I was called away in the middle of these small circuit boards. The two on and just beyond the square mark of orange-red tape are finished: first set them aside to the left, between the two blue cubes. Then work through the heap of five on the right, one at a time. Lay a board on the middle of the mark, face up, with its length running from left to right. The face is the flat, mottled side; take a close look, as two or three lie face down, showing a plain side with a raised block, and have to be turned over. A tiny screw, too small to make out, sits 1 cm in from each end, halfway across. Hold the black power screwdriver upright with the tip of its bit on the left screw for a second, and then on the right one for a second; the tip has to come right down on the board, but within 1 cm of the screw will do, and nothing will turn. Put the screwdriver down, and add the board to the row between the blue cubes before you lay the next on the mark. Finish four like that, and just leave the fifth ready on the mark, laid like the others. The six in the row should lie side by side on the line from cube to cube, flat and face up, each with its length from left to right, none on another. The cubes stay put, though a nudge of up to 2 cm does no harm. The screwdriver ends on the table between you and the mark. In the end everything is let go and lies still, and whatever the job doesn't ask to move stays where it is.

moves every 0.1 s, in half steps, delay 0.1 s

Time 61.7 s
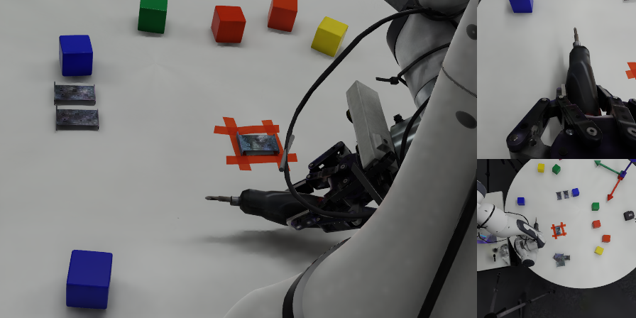C544 R552662391432573500499500600043e556516336

R500534500
R502542500
R502542502
R502540502
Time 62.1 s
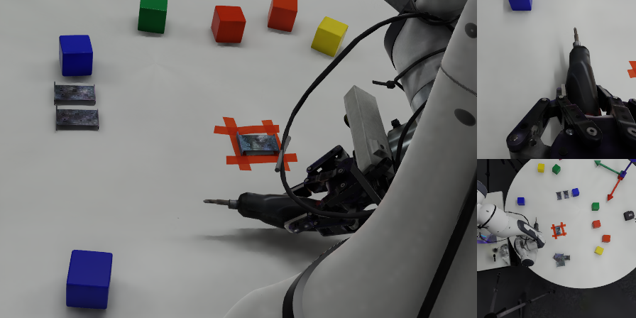C544 R551664391432574500500499600043e556516337

R504534504
R506528508
R506522510500498500540
R506520512500498500540
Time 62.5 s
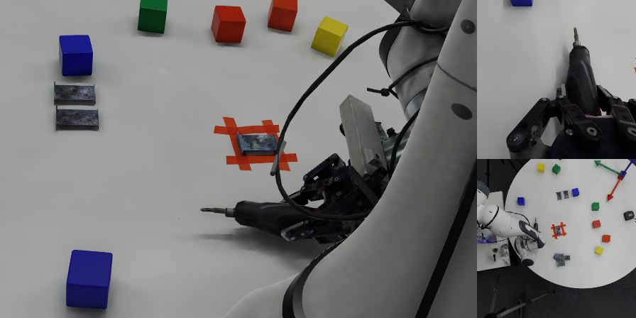C544 R551667390432574500500500600043e556518338

R506518512500498500540
R506518510498498500535
R506520508498498500526
R506520504498498500518
